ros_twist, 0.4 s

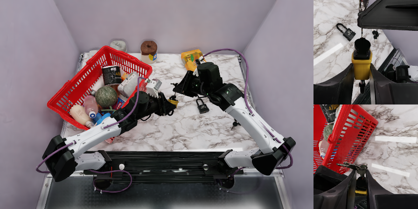R 292 -53 298, 63 53 -57, 13 -80 -59, 17. L 234 -27 251, 54 -81 -23, -57 -56 60, 24. Camera -151 56 973, 47 -2 -88, 0 -100 2

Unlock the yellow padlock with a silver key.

right_twist: {linear: {x: 0.000, y: -0.001, z: 0.000}, angular: {x: 0.00, y: 0.00, z: 0.00}}
right_gripper: {position: 0.000}
left_twist: {linear: {x: 0.000, y: 0.000, z: -0.001}, angular: {x: 0.00, y: 0.00, z: 0.00}}
left_gripper: {position: 0.000}
